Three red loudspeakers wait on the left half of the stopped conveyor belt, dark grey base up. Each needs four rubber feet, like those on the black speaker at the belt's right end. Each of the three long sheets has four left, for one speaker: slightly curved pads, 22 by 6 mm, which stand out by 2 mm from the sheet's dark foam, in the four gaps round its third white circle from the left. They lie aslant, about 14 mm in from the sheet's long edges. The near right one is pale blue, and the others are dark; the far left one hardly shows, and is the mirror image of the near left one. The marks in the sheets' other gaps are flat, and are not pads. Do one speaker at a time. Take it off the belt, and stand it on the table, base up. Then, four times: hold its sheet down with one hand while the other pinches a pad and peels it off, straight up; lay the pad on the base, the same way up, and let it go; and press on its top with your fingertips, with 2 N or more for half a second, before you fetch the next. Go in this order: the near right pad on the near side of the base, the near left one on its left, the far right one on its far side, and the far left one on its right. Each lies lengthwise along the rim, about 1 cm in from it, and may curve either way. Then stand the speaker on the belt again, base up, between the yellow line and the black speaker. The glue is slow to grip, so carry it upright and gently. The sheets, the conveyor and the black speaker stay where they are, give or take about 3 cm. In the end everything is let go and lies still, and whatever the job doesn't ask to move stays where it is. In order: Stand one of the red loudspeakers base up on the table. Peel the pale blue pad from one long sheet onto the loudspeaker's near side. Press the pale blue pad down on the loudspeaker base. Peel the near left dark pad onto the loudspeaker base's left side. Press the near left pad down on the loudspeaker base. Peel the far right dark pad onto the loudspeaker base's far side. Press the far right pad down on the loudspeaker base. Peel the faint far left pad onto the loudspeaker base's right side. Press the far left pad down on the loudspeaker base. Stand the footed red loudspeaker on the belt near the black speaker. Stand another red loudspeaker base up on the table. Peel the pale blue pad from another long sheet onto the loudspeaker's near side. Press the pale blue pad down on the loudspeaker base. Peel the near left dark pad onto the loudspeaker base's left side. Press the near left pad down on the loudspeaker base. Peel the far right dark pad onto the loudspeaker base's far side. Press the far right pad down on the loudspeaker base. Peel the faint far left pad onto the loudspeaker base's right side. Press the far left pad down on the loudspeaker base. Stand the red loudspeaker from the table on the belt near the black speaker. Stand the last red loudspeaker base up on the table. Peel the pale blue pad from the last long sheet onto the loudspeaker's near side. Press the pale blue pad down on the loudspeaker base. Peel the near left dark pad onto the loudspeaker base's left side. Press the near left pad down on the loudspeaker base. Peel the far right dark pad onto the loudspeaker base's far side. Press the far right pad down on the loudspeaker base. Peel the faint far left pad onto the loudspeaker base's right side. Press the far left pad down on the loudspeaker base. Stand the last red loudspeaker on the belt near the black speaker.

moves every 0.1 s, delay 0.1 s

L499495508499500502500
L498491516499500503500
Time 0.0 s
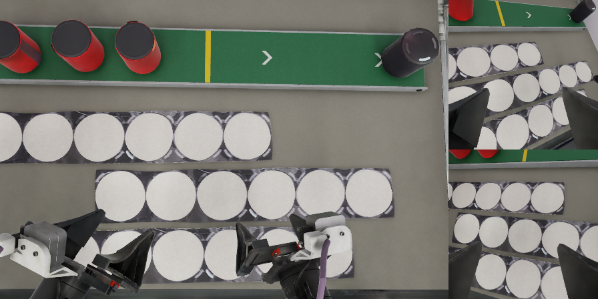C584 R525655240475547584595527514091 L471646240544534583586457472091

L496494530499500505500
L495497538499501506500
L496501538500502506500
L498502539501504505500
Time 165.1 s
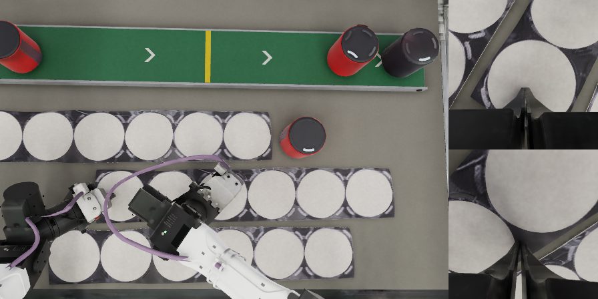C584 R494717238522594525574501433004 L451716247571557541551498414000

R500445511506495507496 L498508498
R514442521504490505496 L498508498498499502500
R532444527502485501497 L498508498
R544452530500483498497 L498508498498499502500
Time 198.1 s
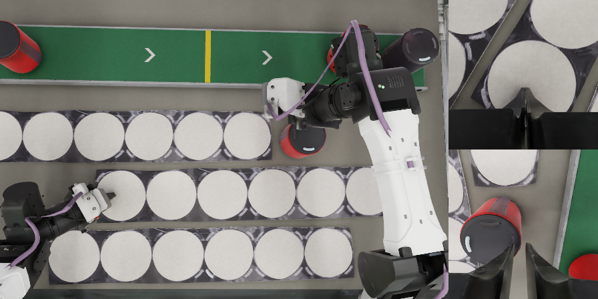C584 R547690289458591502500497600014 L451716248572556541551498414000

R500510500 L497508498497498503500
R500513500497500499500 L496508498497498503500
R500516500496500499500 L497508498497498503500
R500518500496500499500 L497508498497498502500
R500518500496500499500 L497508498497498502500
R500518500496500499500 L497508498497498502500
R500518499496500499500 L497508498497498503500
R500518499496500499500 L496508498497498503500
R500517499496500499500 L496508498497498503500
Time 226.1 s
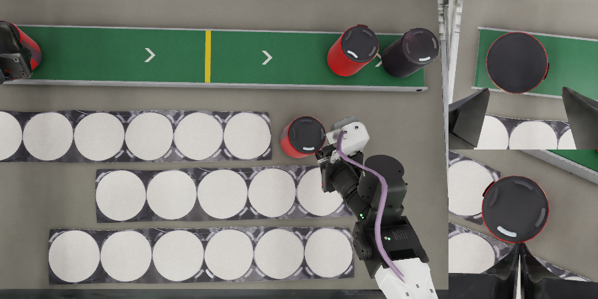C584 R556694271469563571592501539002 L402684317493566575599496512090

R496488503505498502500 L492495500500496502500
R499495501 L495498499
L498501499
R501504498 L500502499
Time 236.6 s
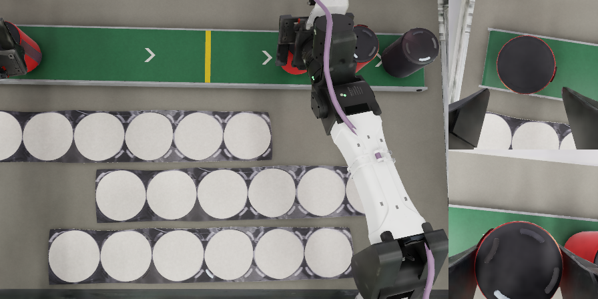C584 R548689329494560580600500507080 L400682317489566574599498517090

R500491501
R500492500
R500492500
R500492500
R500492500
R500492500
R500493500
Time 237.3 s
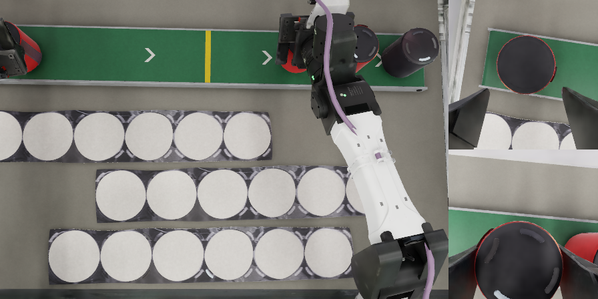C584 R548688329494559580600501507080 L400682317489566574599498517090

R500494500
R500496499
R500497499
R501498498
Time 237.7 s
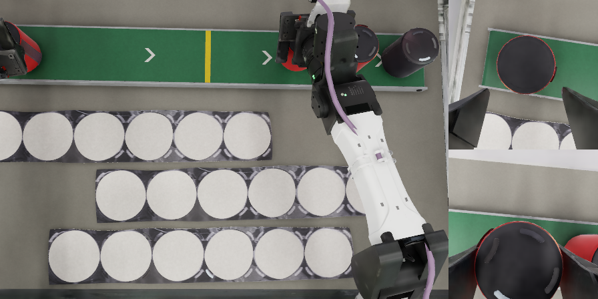C584 R548687330494559581600501507080 L400682317489566574599498517090

hold
hold
R500503498
R500504499
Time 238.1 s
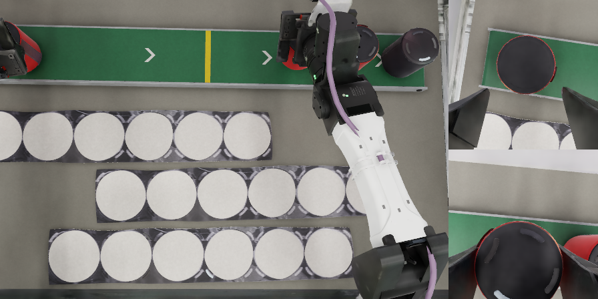C584 R548686330494558581600501507080 L400682317489566574599498517090

R500505499
R500505499
R500504499
R500504500
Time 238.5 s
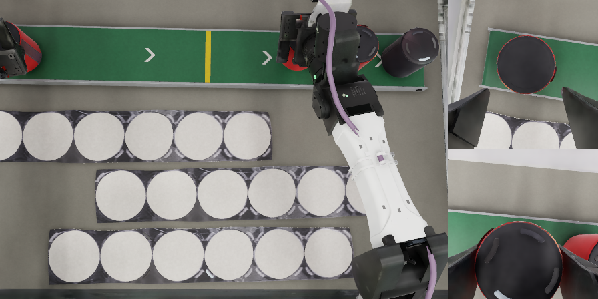C584 R548686330494558581600501507080 L400682317489566574599498517090

R500508501500499500490
R500512503501499500490
R500517502
R500520502
R501519501
R501516502
R500515503
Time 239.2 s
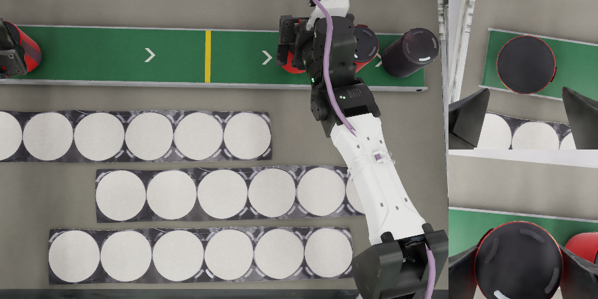C584 R548689329494559581600501507080 L400682317489566574599498517090

R501514503
R501515502500500499490
R501515502
R501516502
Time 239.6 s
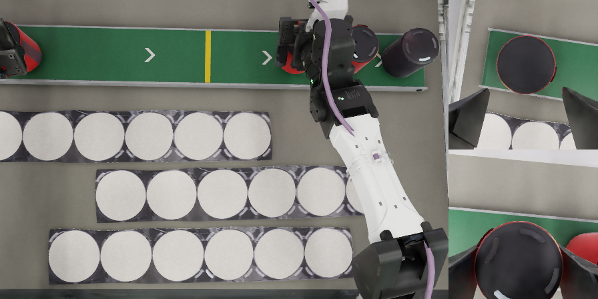C584 R548690329494558581600501507080 L400682317489566574599498517090

R500517501
R500518501
R500517500
R500515501
R500514501
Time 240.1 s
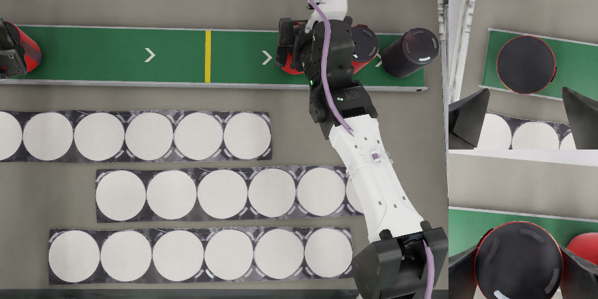C584 R548691329494558581600501507080 L400682317489566574599498517090

R500514501
R500514501
R500514501
R500511501
R500509501
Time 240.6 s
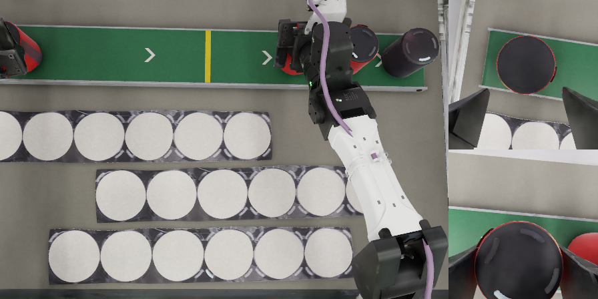C584 R548692329494558582600501507080 L400682317489566574599498517090

R500509501
R500510500
R501510499
R501507499
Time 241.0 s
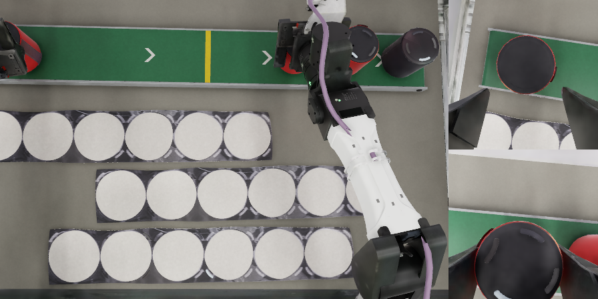C584 R548693330494557582600501507080 L400682317489566574599498517090

R501504499
R501503499
R501504499
R501504499
R501503499
R501503499
R501503499
R501503499
R501503499
R500503499
R500503499
R500503499
R501503499498500500514 L499505505
R501503499498500500512 L499510509
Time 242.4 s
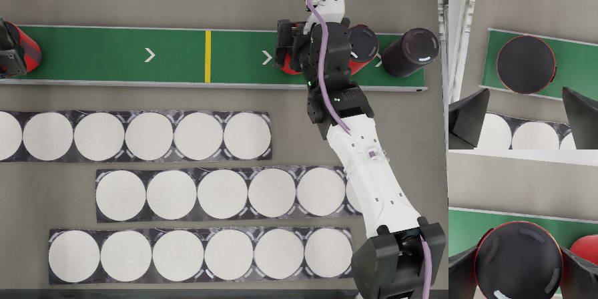C584 R548694330494557582600501507080 L400682317489566574599498517090

R501496493498500500511 L497520518
R500488486 L496527526
R501475476 L495529532
R503467468 L495525531
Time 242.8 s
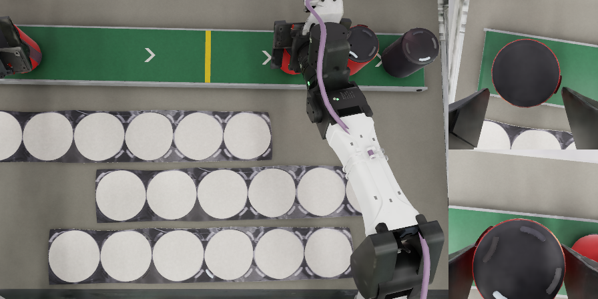C584 R548696329494559581600501507090 L399690321489568573599498517090

R502462470 L496514525503500500500
R500455474503500501500 L497502516504500500500
R499461477503500501500 L498493510504500500500
R499472475 L499490508504500501500
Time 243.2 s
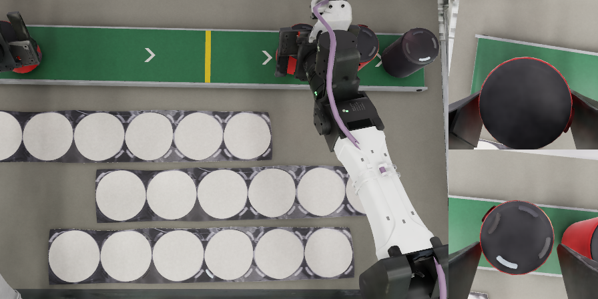C584 R549688323494558581600501507090 L398697327489568572599498517090

R498479476 L500491507503500501500
R498483480 L500491506
R498483481 L499492505
R499482482 L499494504
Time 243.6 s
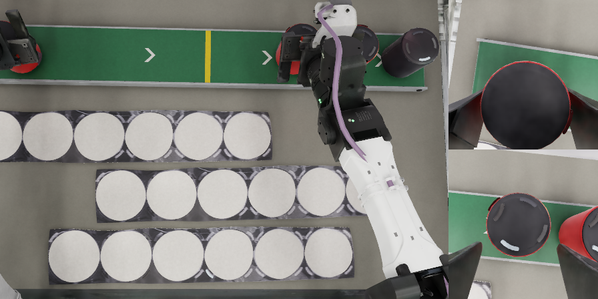C584 R549684320493558581600501508090 L398696328489567574599498517090

R499482482 L499497502
R499480482
R499480482
R499481482
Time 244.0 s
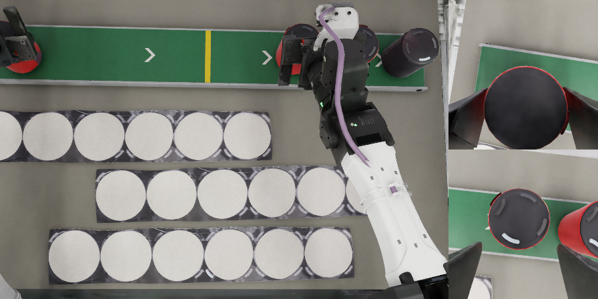C584 R549683318493558581600501508090 L398694329489566575599498517090

R499484485 L500502500
R499486486 L500502500
R499489488 L500502500
R499489488 L500502499
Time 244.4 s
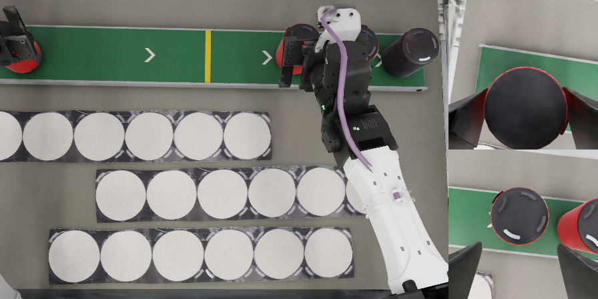C584 R549681316493558581600501508090 L398694329489565575599498517090

R499489488 L500502499
R499489488
R499489490
R499491495
R500497498
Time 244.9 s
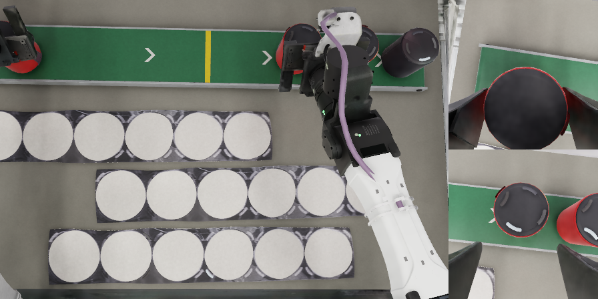C584 R549678314493558581600500508090 L398694329489566575599498517090

R501504500
R500506500
R500505500
R500505501
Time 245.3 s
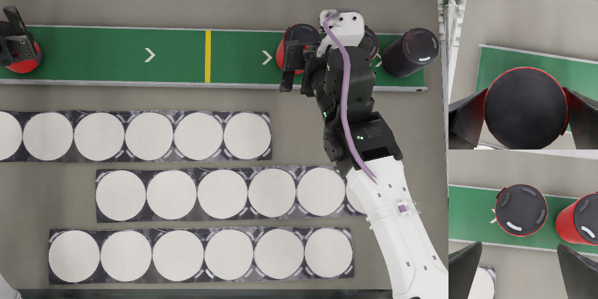C584 R549677313493558581600500508090 L398694329489566575599498517090

R500504501
R500504501
R500504501
R500504501
R500503501
R500503501
R500503501
R500503501
R500503501
R500503501
hold
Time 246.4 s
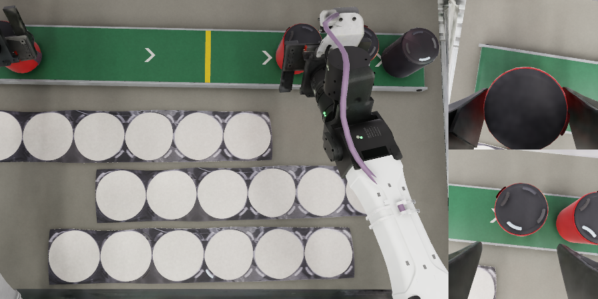C584 R549678313494558581600501507090 L398694329489566575599498517090

hold
hold
hold
R500491493498499500460 L501501499500500499469
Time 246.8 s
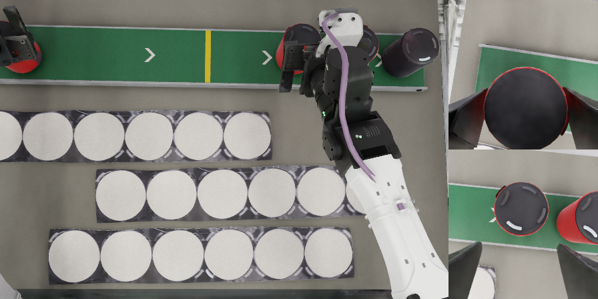C584 R549678313494558581600501507090 L398694329489566575599498517090

R501485486496498500460 L501501499500500499469
R501485471493496499460 L500501499500500500478
R500482461493495500460 L500501499500500500480
R500478455494494500460 L500501499500500500480
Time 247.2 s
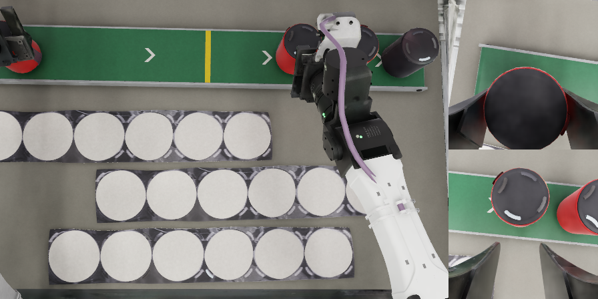C584 R550680309494564576600500508040 L398694329489566575599498517081

R500483449494494500468 L500497499500500500480
R499491448493493499488 L500491500
R498501446491492499500 L500487499
R497502458492492499500 L500486500
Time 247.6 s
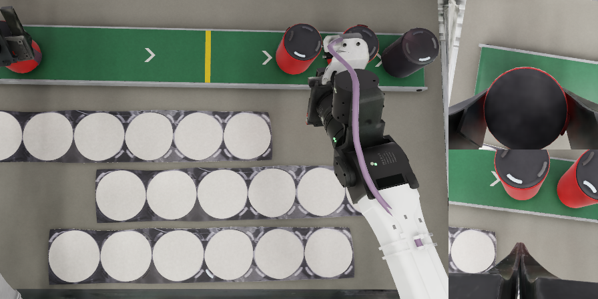C584 R551678296492569572599500510000 L398694329489566575599498517081

R497502458492492499500 L500477498
R497502457493492498500 L501468498
R497505449491491498500 L501459498
R497501458493492499500 L500458501503500500490
